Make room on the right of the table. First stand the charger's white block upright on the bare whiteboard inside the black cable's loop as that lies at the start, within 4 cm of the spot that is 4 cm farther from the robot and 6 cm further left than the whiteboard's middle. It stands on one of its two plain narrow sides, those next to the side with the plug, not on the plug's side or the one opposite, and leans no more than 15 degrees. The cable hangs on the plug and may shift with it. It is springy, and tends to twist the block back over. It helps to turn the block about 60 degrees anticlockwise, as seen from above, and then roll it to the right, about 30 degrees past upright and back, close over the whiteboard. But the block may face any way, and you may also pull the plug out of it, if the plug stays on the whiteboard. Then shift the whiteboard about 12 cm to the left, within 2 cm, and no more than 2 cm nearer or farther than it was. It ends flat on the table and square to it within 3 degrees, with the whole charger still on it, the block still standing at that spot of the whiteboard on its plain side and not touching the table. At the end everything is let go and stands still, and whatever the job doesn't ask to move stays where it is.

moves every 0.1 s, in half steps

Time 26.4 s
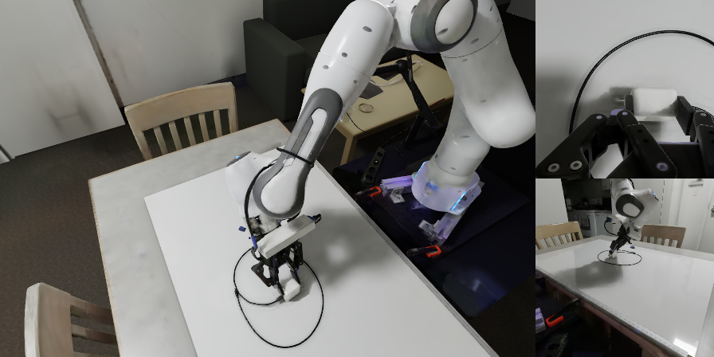C548 R512691326535579450418500443046e566557398

hold
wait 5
R502502500500498500540
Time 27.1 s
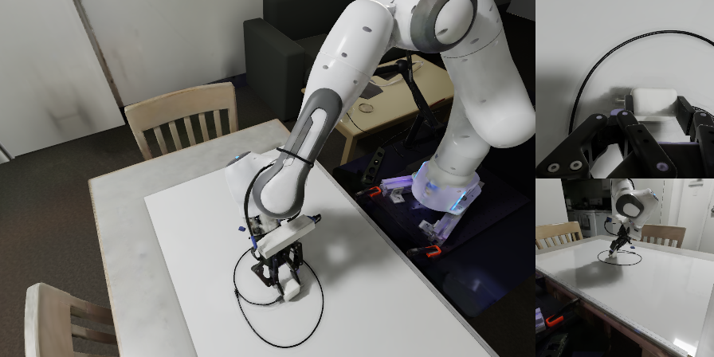C548 R512691326535579449418500443046e566557398

R502502500500498500540
R502502500500498500540
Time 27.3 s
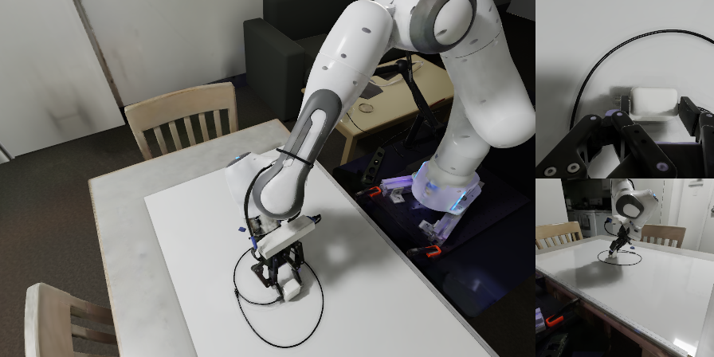C548 R513692326536579449417501444058e566557398

R500498500500498500534
R498492498498498502525
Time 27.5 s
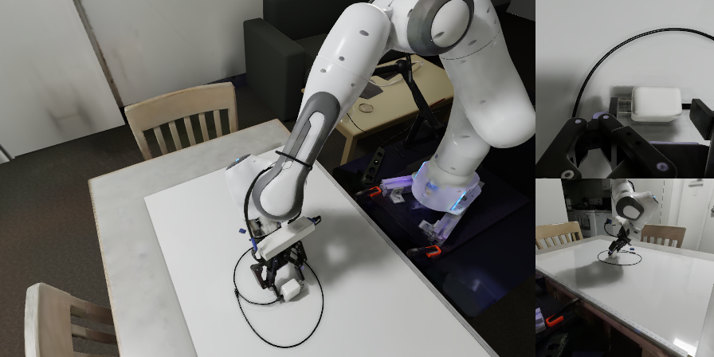C548 R513693326536578449417501444077e565558398

R498488500498498502515
R500488500500498502506
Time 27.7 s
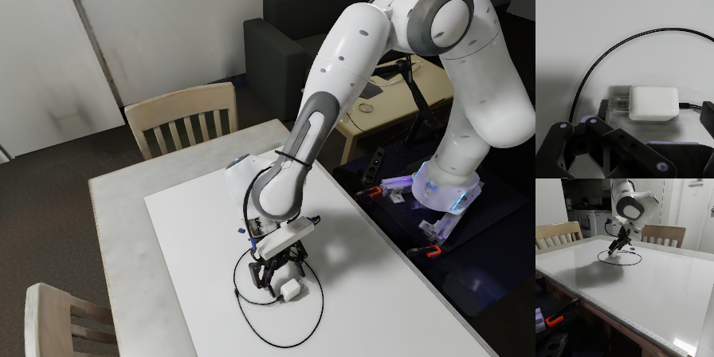C548 R512693326536578449418501443088e565558398

R502490502
R504490501
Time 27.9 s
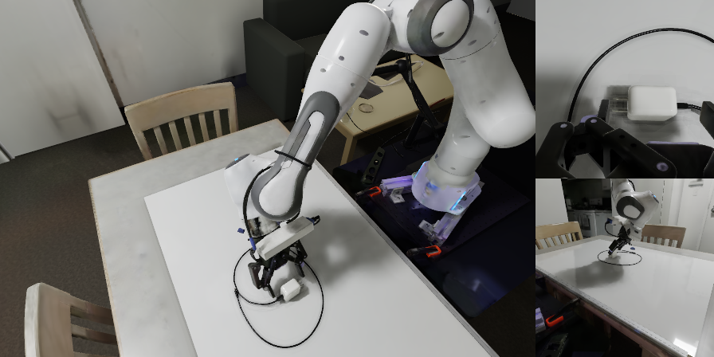C548 R512693326535579449418500443088e565558398

R505492503
R505492503
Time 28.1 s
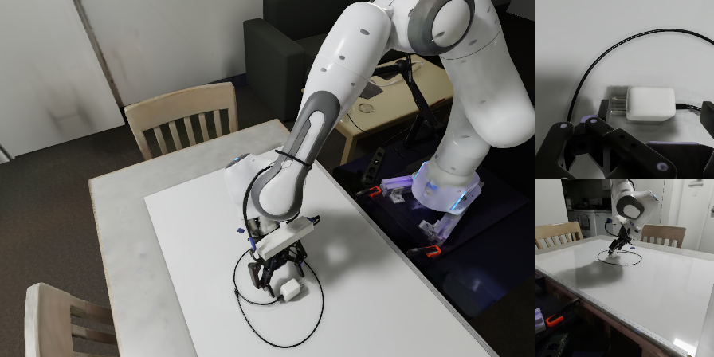C548 R512692325535579449418500443088e565558398

R507494505
R507496505
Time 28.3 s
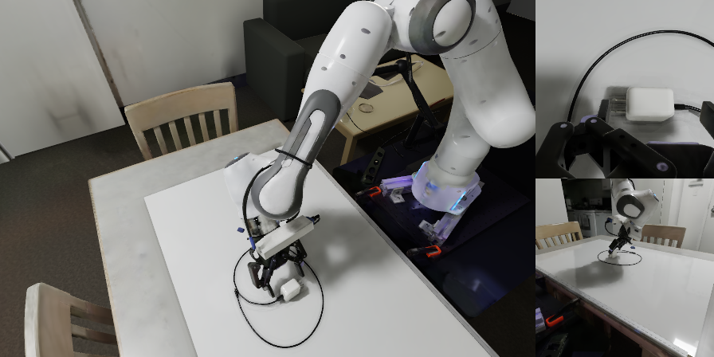C548 R512692325535579449418500443088e565558398

R507500505
R498478517
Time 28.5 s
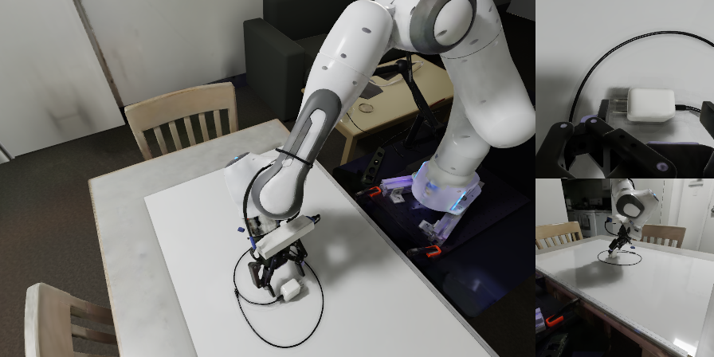C548 R512691326536579449418500443088e566557398

R488456529
R464438571510502506500
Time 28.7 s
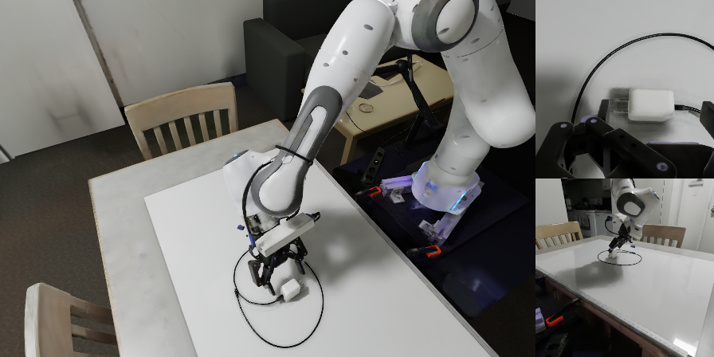C548 R511689327536579450418500442088e567556399

R446428610519504510500
R434444649531508518500
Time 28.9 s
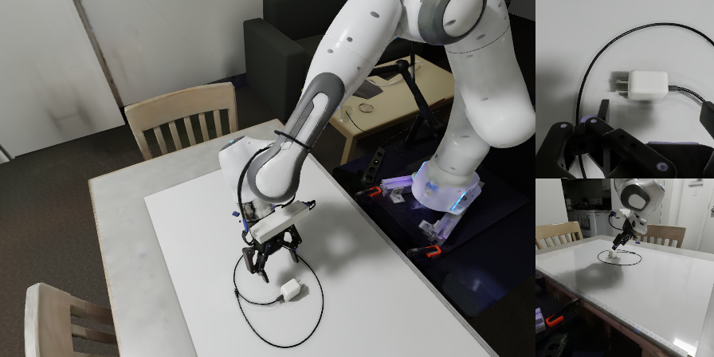C548 R506684335532582453418499443088e570552400

R431464671540510522500
R433482678544512523500
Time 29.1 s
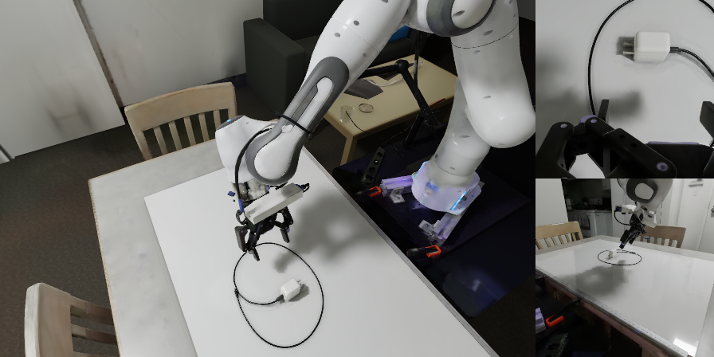C548 R501680348527588460417500444088e573549401

R433492678546514525500
R428498675547514527500
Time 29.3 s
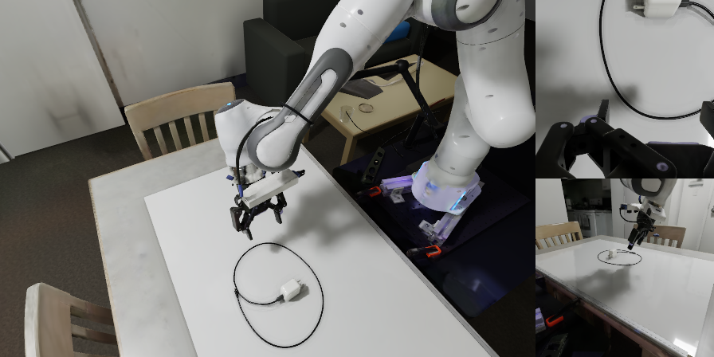C548 R496679362521593470416501446088e576546402

R427500672547514529500
R424502668547512529500
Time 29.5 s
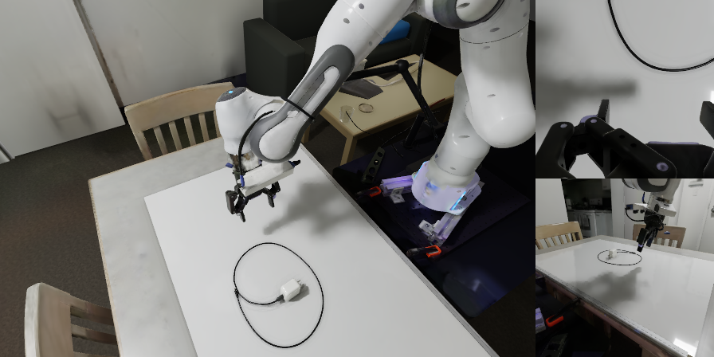C548 R492679373516596478415502448088e577545402

R424502666546512531500
R423510664536510525500
